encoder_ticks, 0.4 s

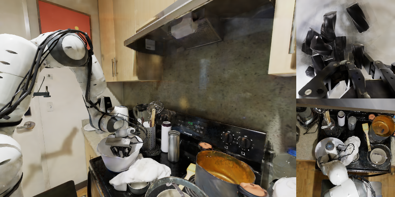R joints 18 19 3 -138 2 157 -27, 457 185 20, 0 -1 -100, -72 70 0, 17. Camera 134 -459 502, 64 76 -13, 76 -65 -1
2253,2267,2088,473,2072,3839,1737,17

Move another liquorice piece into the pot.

2252,2214,2090,469,2075,3790,1738,17
